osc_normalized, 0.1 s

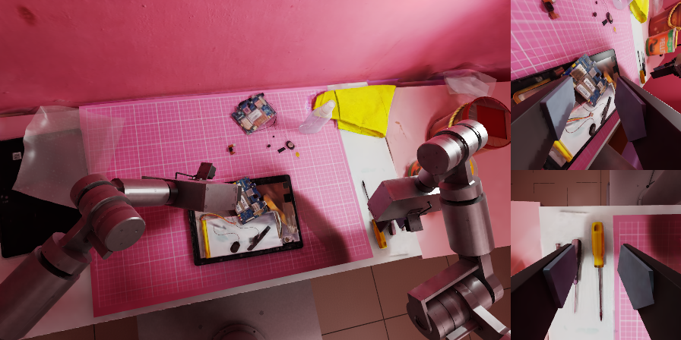R 311 -348 62, -38 0 -93, 1 100 0, 41. L 428 1 81, 3 -70 -72, -34 -68 65, 41. Camera 317 78 743, 21 -21 -95, -18 -97 17

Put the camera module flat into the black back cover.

[0.000, 0.000, 0.000, 0.000, 0.000, 0.000, -0.01, 0.080, -0.044, -0.046, 0.004, -0.152, -0.075, 0.00]
